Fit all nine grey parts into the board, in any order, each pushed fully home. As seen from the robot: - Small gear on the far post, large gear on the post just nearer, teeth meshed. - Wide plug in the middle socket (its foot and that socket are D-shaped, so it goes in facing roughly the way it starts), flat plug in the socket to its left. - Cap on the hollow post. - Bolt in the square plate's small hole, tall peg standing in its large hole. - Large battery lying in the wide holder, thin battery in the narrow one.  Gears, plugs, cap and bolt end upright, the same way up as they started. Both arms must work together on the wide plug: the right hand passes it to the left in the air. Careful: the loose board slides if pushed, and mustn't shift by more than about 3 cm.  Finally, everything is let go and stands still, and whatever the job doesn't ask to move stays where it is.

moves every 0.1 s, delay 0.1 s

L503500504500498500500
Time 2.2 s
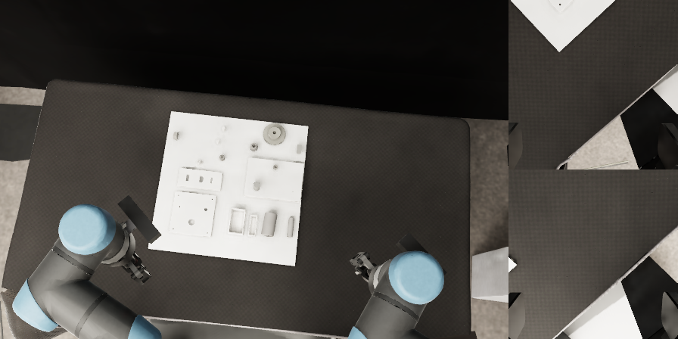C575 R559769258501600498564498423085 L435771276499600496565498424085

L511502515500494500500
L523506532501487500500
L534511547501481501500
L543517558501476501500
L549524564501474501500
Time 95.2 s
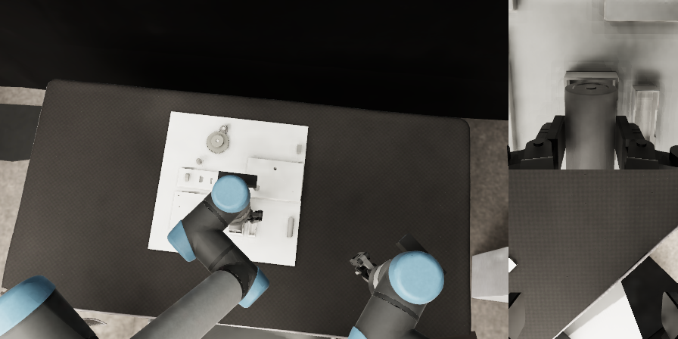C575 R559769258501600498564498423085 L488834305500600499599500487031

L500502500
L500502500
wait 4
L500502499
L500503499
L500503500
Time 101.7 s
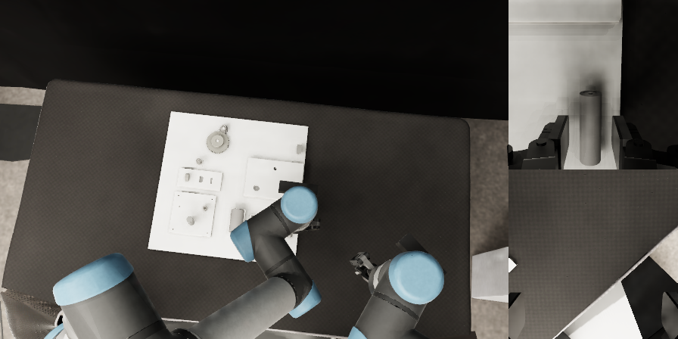C575 R559769258501600498564498423085 L522840300500600500599500486028

hold
hold
hold
L500500500500500500472
L500500500500500500472
L500500500500500500472
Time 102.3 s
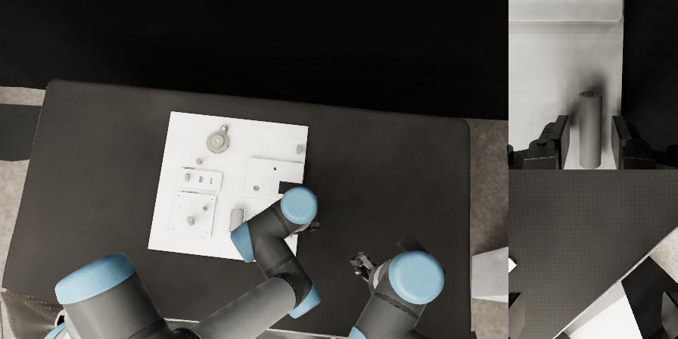C575 R559769258501600498564498423085 L522841300500600499599500486028

L500500500500500500485
L500500500500500500486
L500500500500500500486
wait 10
L500493500
L500479500
L500473500
L501480501
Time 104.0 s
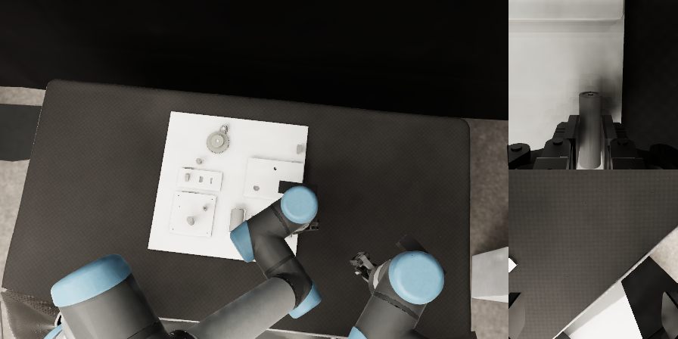C575 R559769258501600498564498423085 L522837300499600499599501486014

L502492501
L502496501
L502496501
L501497501
hold
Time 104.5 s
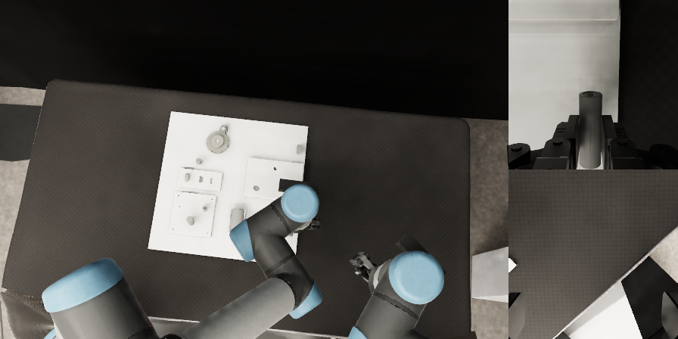C575 R559769258501600498564498423085 L522834300499600499599500486014

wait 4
L474502504
L427505507
L408506505500499500490
L439504502
L481502500
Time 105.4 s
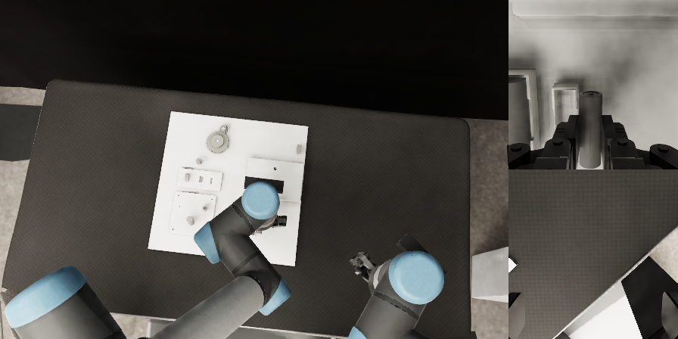C575 R559769258501600498564498423085 L500835302500600499599500487014

hold
L499502500
L499502500
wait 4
L499502499
L499502499
L499503499
L500503500
L500503500
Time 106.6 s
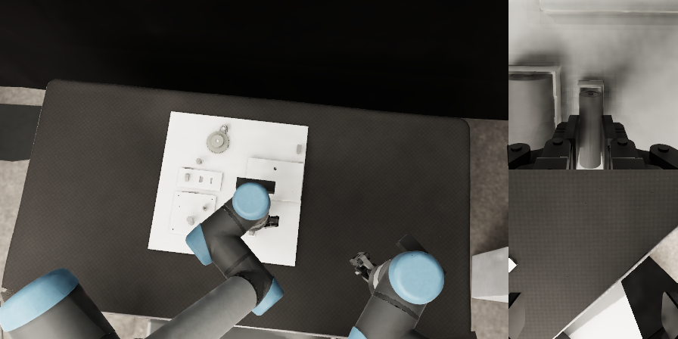C575 R559769258501600498564498423085 L498836302500600499599500487014

L500503500
L500502500
hold
L500501500
L500502500
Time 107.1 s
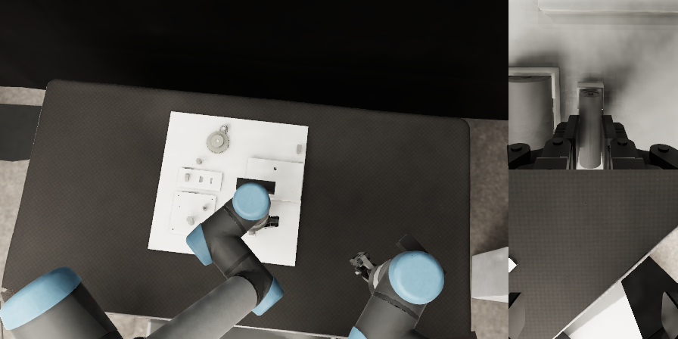C575 R559769258501600498564498423085 L498837302500600499599500487014

hold
hold
L499501500
hold
L500501500
L500501500
L500502500
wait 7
L500501500
hold
L500501500
hold
hold
hold
hold
L500501500500500500514
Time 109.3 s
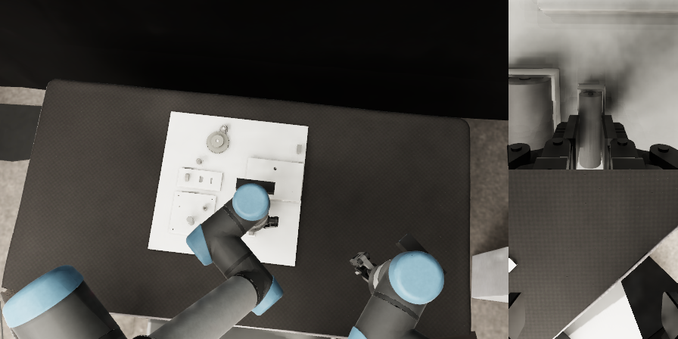C575 R559769258501600498564498423085 L498838302500600499599500487014

L500500500500500500507
L500500500500500500507
hold
hold
hold
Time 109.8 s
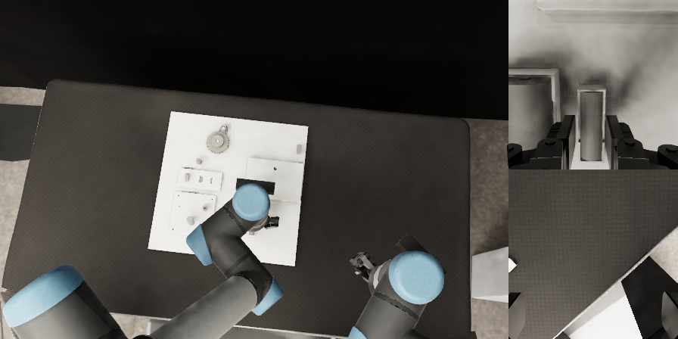C575 R559769258501600498564498423085 L498838302500600499599500487021

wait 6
L500494500
L500488500
L501487500
L501486501500500500505
L501485501500500500505
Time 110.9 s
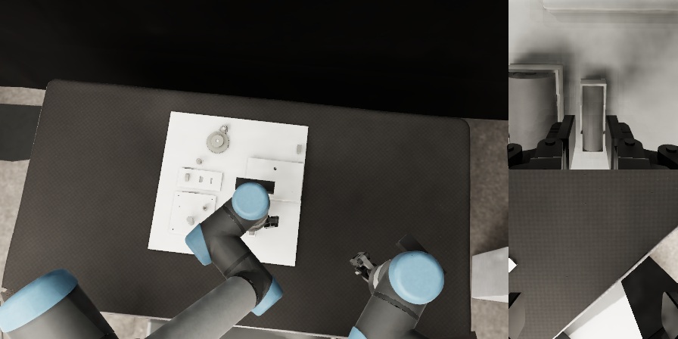C575 R559769258501600498564498423085 L497836301499600499599500487021

L502488501500500500505
L502494501
L502498501
L501498501
L501498501
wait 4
L500500501500502499500
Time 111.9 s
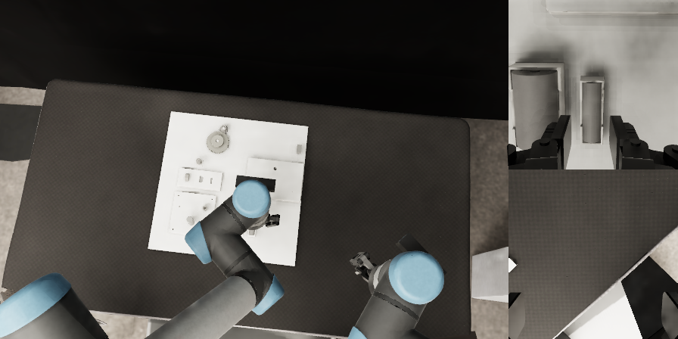C575 R559769258501600498564498423085 L498832302499600499599501487026

L500500502499504499500
L500499503498506498500
L499500504497508498500
L499500505497510497500
L499501507497512497500
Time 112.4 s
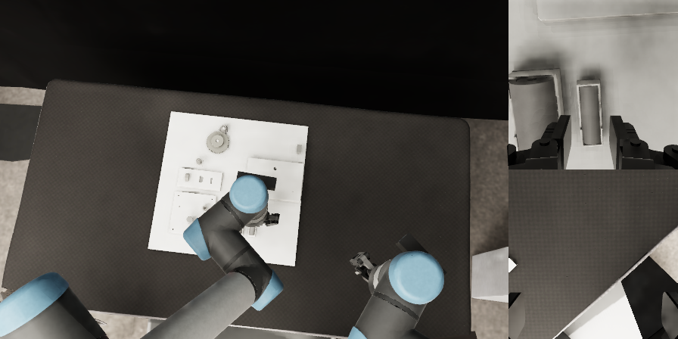C575 R559769258501600498564498423085 L498831303502600497598498479026

L499500508496513496500
L498500509496515495500
L498499510496517494500
L497499511497518494500
L497499512496519493500
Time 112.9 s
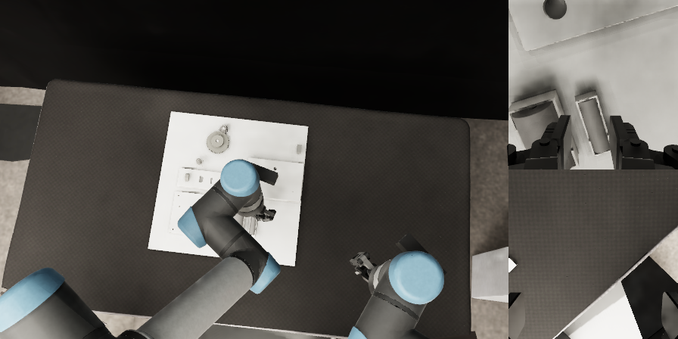C575 R559769258501600498564498423085 L498830307508599491590489457026

L497498512497520492500
L497497514497521491500
L496497515498521490500
L495497516499521490500
L495496516500521489500
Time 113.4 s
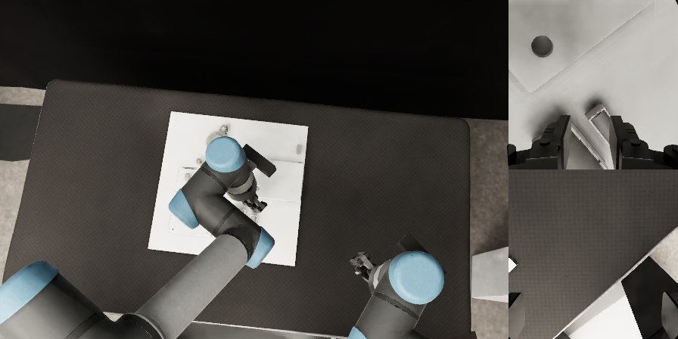C575 R559769258501600498564498423085 L497827313518597483569475431026

L494495517501521488500
L494494518501522487500
L493494518502521487500
L493494519503521487500
L492494519504520486500
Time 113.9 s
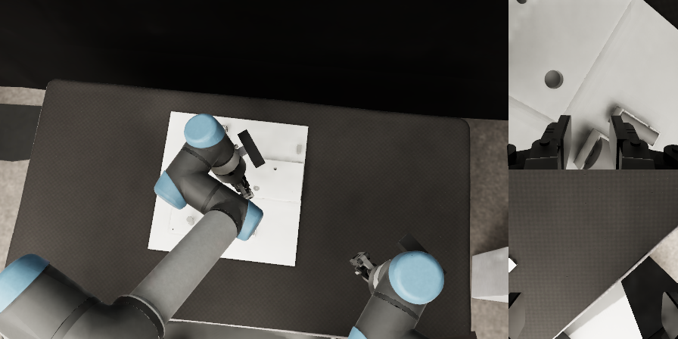C575 R559769258501600498564498423085 L494823322530593478536467413026

L491494519505520486500
L491493519505519486500
L491493519506518486500
L490493518507517487500
L490493517508516487500
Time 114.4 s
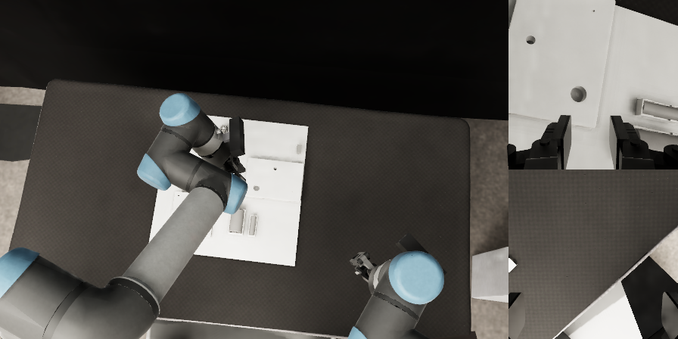C575 R559769258501600498564498423085 L491819330543587474500472404026

L490493517507515488500
L490494517507514488500
L490495516507513489500
L490495514507511490500
L491496512507509491500
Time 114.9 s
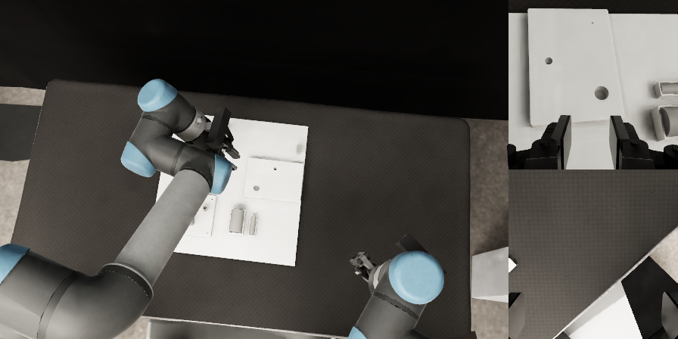C575 R559769258501600498564498423085 L487814338553581474474486404026

L492497511506508492500
L493498509505507494500
L494498508504506495500
L495500505503504496500
L497501503502502497500
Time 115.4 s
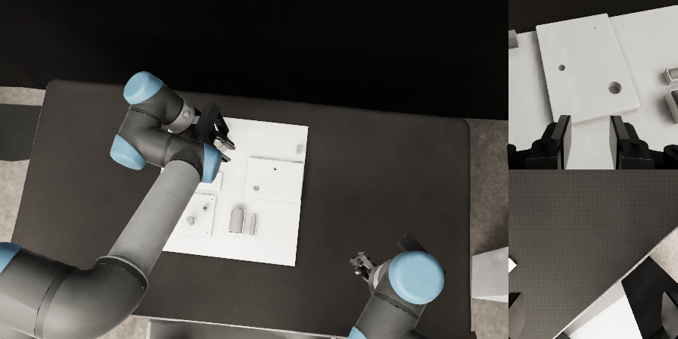C575 R559769258501600498564498423085 L484812342558577475462499408026

L499503501
L499503501
L499503500
L499503500
L500503500
L500502500
